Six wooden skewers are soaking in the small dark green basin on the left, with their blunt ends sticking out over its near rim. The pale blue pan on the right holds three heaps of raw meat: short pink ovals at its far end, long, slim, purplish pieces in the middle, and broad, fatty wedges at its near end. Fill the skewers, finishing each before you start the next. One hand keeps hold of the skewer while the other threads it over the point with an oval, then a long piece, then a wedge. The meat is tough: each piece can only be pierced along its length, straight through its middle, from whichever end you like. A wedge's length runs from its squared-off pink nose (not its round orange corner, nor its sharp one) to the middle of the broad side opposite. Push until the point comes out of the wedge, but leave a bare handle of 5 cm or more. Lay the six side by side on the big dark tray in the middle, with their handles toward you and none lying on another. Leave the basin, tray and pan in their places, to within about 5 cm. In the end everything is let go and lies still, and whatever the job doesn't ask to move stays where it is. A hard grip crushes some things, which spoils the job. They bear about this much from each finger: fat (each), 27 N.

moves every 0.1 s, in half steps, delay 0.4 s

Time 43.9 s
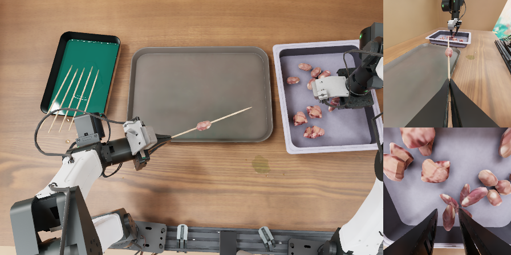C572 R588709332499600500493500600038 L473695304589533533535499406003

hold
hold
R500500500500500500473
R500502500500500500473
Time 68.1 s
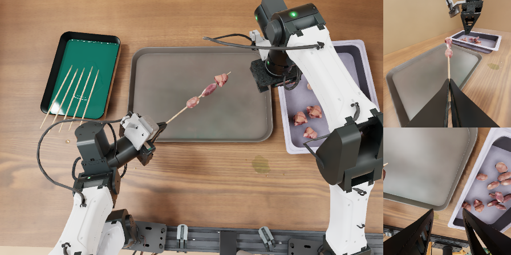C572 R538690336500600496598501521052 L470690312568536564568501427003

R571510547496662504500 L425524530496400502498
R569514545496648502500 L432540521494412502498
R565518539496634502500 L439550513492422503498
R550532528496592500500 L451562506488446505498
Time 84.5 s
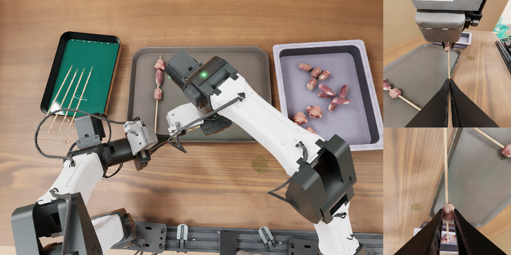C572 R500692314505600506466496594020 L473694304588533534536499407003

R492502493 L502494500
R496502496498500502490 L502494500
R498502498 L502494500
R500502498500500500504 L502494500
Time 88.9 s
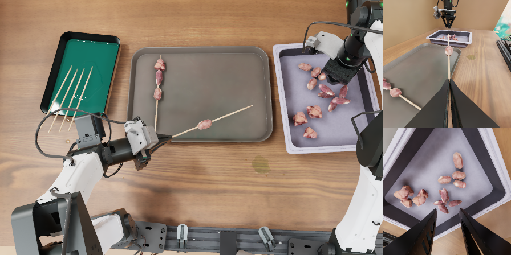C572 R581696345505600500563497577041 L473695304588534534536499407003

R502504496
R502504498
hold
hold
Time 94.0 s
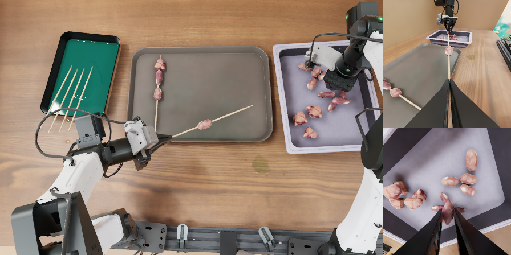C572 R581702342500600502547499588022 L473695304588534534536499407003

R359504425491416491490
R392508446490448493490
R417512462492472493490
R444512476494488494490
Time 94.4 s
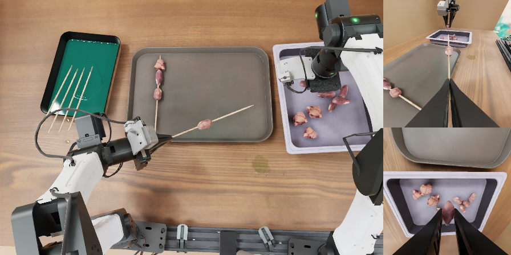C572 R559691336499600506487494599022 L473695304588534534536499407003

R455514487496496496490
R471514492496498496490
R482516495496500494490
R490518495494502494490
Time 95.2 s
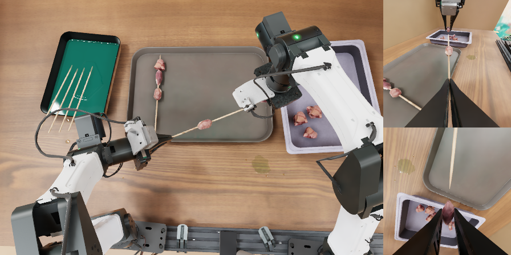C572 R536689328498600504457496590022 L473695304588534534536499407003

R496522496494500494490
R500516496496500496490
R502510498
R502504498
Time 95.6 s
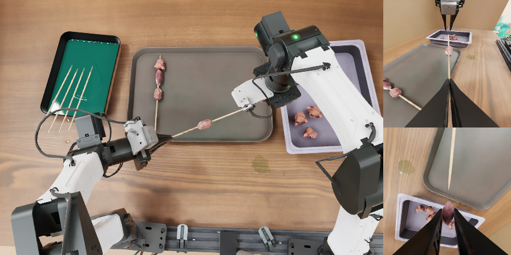C572 R535689328499600504457496590022 L473695304588534534536499407003

hold
hold
hold
R500502498
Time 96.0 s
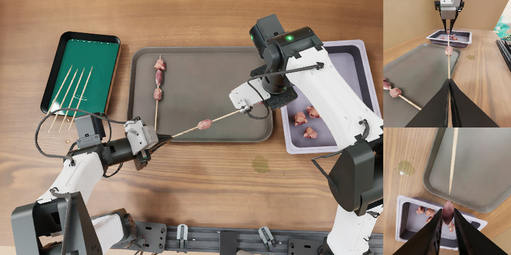C572 R535691327500600502457498590022 L473695304588534534536499407003

R500502496
hold
hold
R500502496
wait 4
R500500500
hold
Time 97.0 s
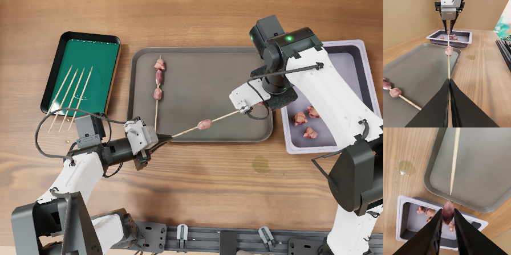C572 R535692327501600501457499590022 L473695304588534534536499407003

R498500500
R496500500
R492502499
R490502497
R490502497500502500490
R488502497
R484502497
R480502496500506500490
R467500489
R455498487502504498490
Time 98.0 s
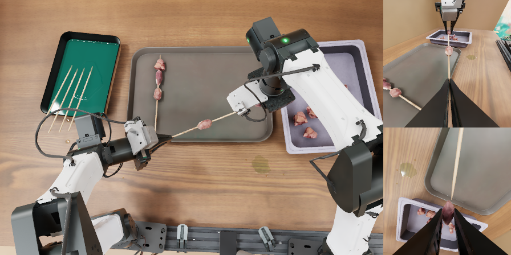C572 R533692326501600501456500590022 L473695304588534534536499407003

R431500481
R412502473
R406502473
R410502475500506506490
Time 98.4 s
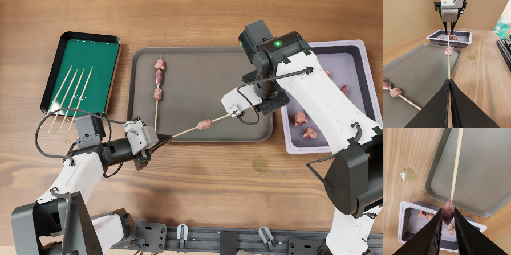C572 R529692324502600501456500590022 L473695304588534533536499407003

R429500483498506506490
R447498488498504506490
R464496495498504506490
R470494498498504506490
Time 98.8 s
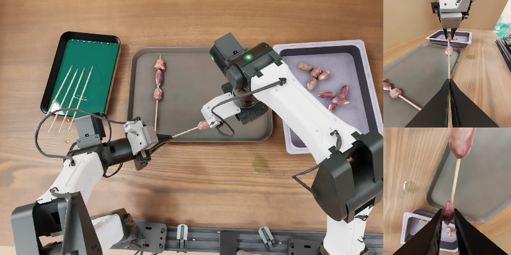C572 R517693320505600503455499589022 L473694304588534533536500407003

R476494500498502506490
R476494500500502506490
R478494500500500506490
R480494500500500506490
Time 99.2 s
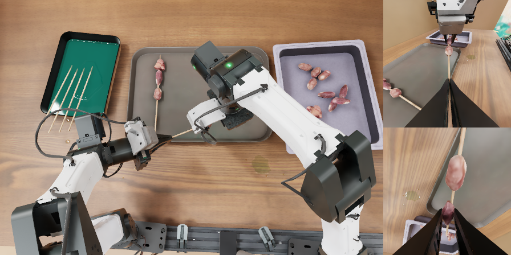C572 R511693317505600503455499589022 L473695304588534533536500407003

R482494503500500506490
R482494503500500506490
R482494501500500506490
R482494501500500506490
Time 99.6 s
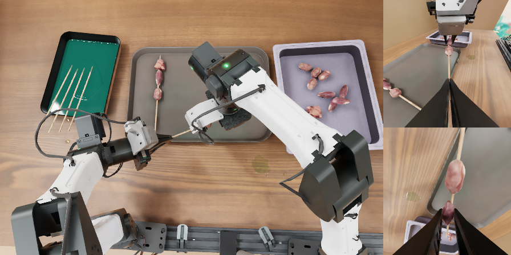C572 R510693317505600503456500590022 L473695304588534533536500407003

R484494501500500506490
R488496503500502506490
R492496501
R496496502
R498496502
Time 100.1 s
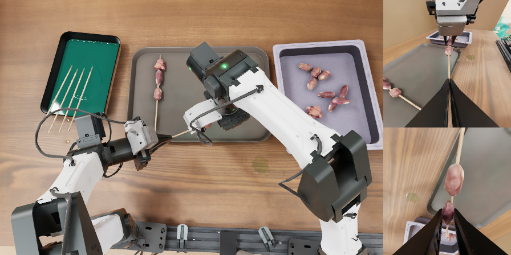C572 R509693317505600503455500590022 L473695304588534533536499407003

hold
hold
R500498502500500502522
R500498502500500500522
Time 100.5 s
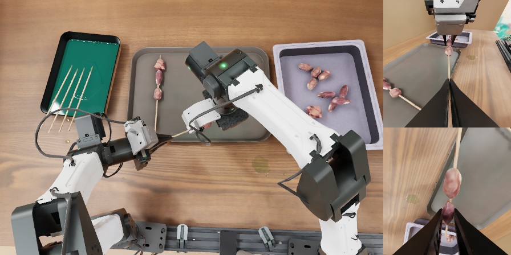C572 R508693317503600502456499590022 L473694304588534533536499407003

R502498502500500500514
R506502502
R508504501
R508504501
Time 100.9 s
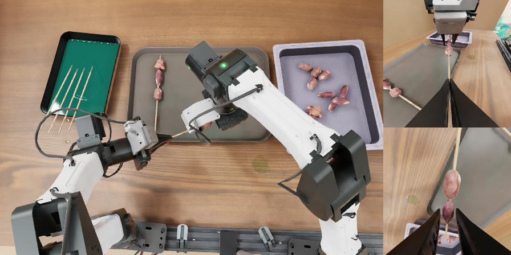C572 R507693317502600502456499590035 L473695304588534534536499407003

R508502501
R508502503
R514484505500502498500
R521468508502504498500
R549460518502538498500
R576458528504570498500
R606470534504608498500
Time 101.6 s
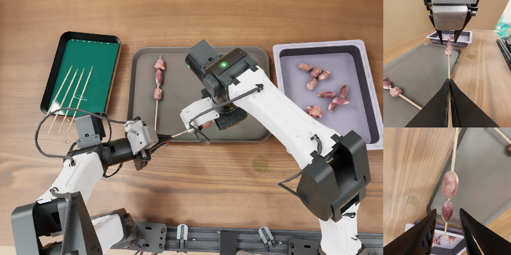C572 R507692317501600502456499590042 L473695304588535534536499407003

R620478533508632499500
R628488526506644496500
R629500522504650496500
R633508524504650496500
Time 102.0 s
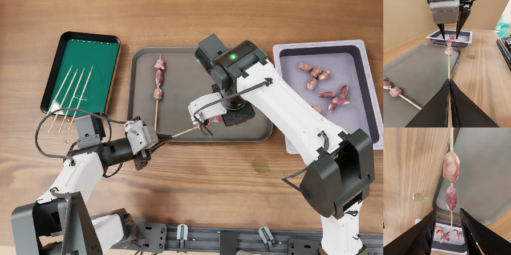C572 R514690318504600498474503597042 L473695304588534534536499407003

R639508525502652496500
R645506525502650496500
R644506527502648496500
R635516522502634498500
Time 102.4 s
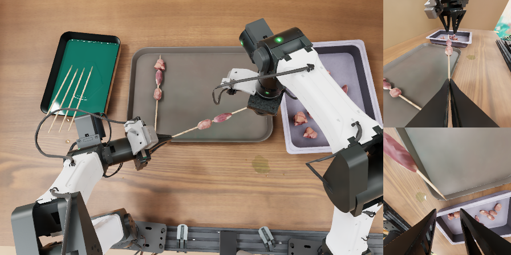C572 R534691323504600495543503590042 L473695304588534534536499407003

R623526521500620498500
R579540512498578500500
R540554503494544500500
R510546499496518502500
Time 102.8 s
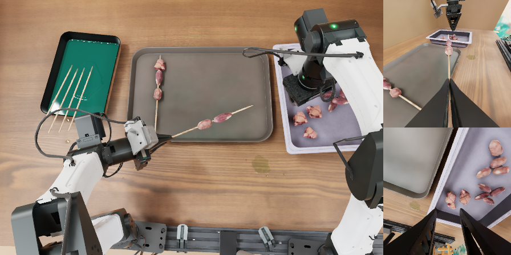C572 R558693328502600493594500535042 L473695304588534534536499407003

R499534492494508502500
R499522492496504502500
R500516494
R501516492
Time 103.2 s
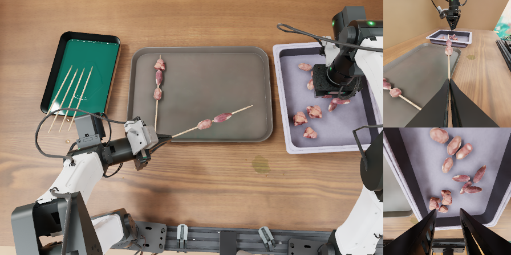C572 R572697331501600495600498496042 L473695304588534534536499407003

R501516492
R501516492
R500512494
R500508498
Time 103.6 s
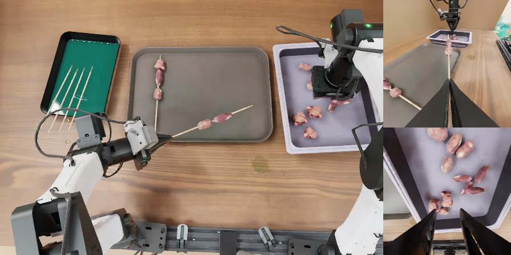C572 R572698331501600494600499494042 L473695304588534534536499407003

R500506500
hold
hold
hold
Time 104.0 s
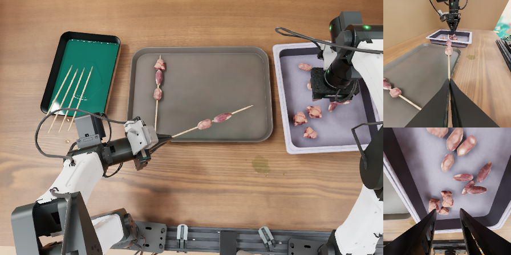C572 R571700331501600493600499494042 L473695304588534534536499407003

hold
R500500498500502500506
R500500498500504500506
R501498488498514500500
R501494482500522500500
R502508480500520500500
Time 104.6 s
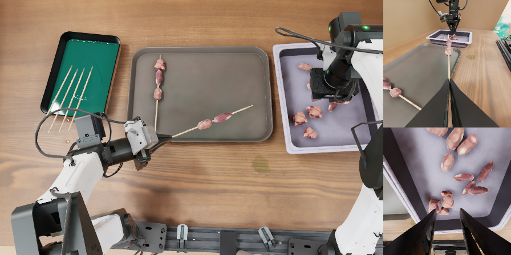C572 R571700331500600493600499493044 L473695304588534534536499407003

R501516486504514500500
R503520492506508500500
R502524496506504500500
R504518500506504500500
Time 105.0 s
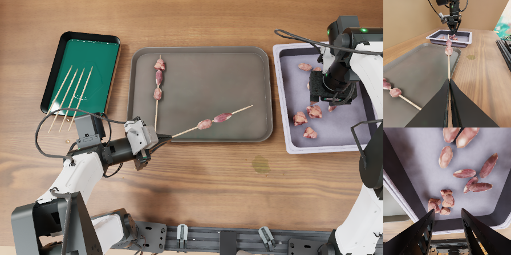C572 R571704328500599489599499486048 L473695304588534534536499407003

R504514500
R504508500
R502508500
R502504502
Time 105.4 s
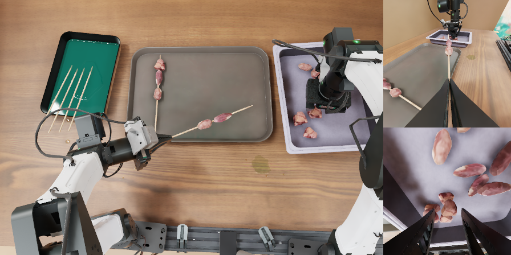C572 R571710327499599490599499483048 L473695304588534534536499407003

hold
hold
hold
hold
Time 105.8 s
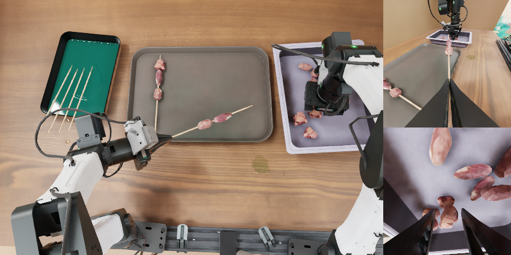C572 R571713327499600491598499482048 L473695304588534534536499407003

hold
R502500500502500500495
R502500500502500500495
R502498498502500500493
R502494502502498498493
R500494502502498498493
R500494502502498500493
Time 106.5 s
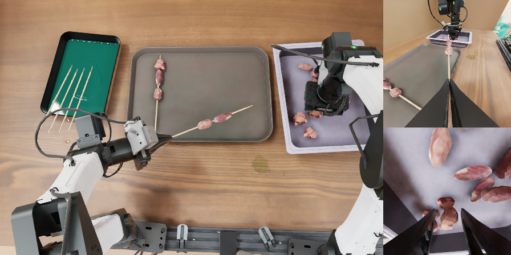C572 R571713327499600492598499482045 L473695304588534534536499407003

R500494502502498500493
R500494502502498498493
R500494502502498498493
R500494502502500500495
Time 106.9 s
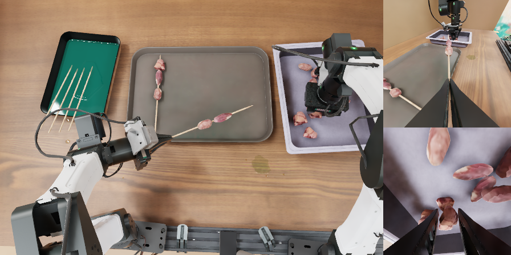C572 R571714326499600492598499482035 L473695304588534534536499407003

R500494502502500500495
R501488508504500500507
R501484514506500498500
R501466518508496499500
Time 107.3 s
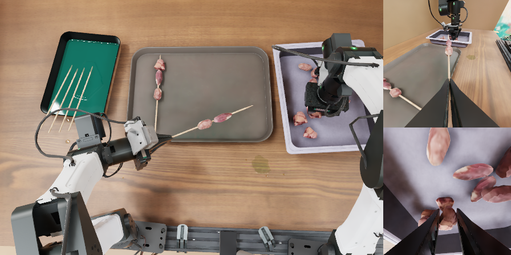C572 R571714326499600492598499482031 L473695304588534534536499407003

R502450520508492499500
R500426524510462499500
R496410524510432499500
R487414517508394497500
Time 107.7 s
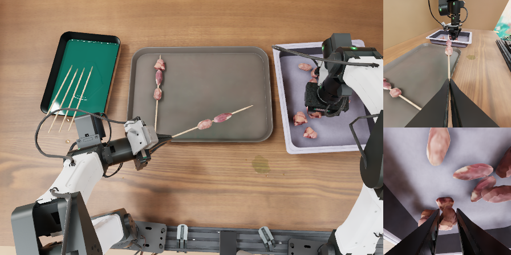C572 R571714326499600492598499482031 L473695304588534534536499407003

R477422512508366497500
R457440507504350494500
R445452506504344496500
R435462505502344496500
